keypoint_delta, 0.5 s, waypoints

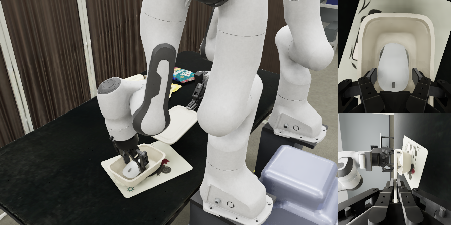R 81 657 1097, -63 20 -75, 13 98 16, 4. L -118 741 867, 14 98 15, 77 -1 -64, 63. Camera 781, 0 53 85, 100 0 0

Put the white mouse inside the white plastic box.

R474493471501511501500502500 L445453430536482540529480546
